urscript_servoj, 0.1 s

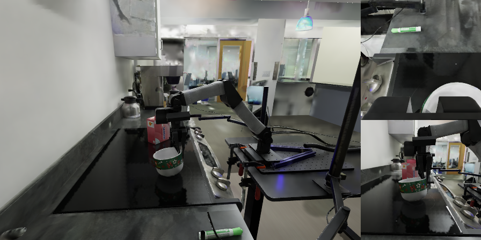R joints 5 135 121 -76 -52 -86, 443 148 84, -8 78 -62, 100 5 -7, 7. Camera 500 814 441, -7 -95 -29, -100 8 0
servoj([0.0948, 2.3645, 2.1121, -1.3264, -0.9001, -1.4935])
rq_move(232)

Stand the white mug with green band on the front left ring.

servoj([0.0936, 2.3512, 2.0740, -1.3134, -0.9602, -1.5822])
rq_move(255)
